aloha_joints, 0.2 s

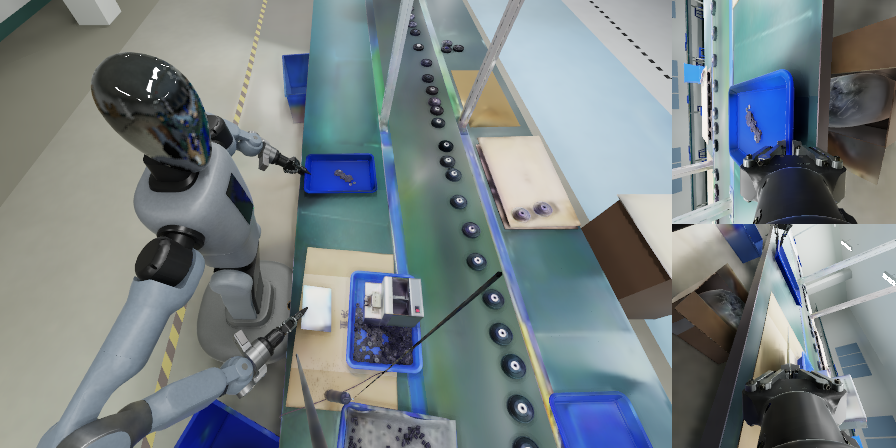R joints -118 18 23 113 -44 17 32, 263 -186 48, 62 73 -29, 42 0 91, 2. L joints 141 -53 -66 -118 39 -7 0, 234 469 20, 79 1 -62, -62 -1 -79, 11. Camera 373 -483 1066, -1 54 -84, 100 1 0
[2.465, -0.917, -1.158, -2.057, 0.687, -0.123, -0.005, 0.10, -2.054, 0.309, 0.409, 1.975, -0.772, 0.293, 0.561, 0.02]

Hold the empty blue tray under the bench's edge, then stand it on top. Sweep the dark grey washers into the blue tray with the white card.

[2.457, -0.912, -1.151, -2.051, 0.692, -0.119, -0.007, 0.00, -2.047, 0.313, 0.403, 1.969, -0.775, 0.296, 0.559, 0.00]
